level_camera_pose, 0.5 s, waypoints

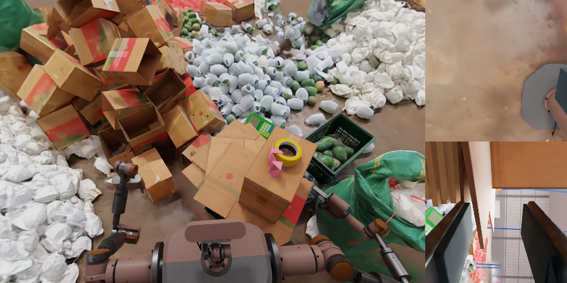R 510 1175 501, -65 3 76, -2 -100 2, 29. L -441 1279 542, -1 100 0, 100 1 8, 78. Camera 1940, -1 83 57, 100 1 0
R628794375435503576498400502029 L390820385499600500600501508078

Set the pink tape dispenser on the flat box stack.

R637777379417513554501403524038
